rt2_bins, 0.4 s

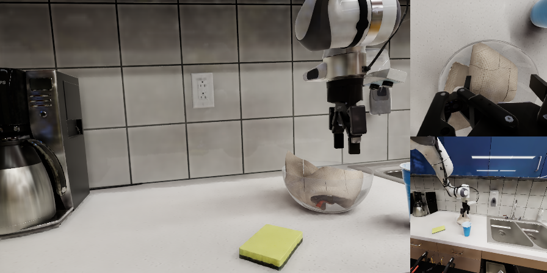R 567 -87 133, -2 -1 -100, -96 29 1, 86. Camera 13 335 247, 98 -16 -10, -17 -98 -5

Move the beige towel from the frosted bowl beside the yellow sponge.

0 134 125 121 128 128 132 0
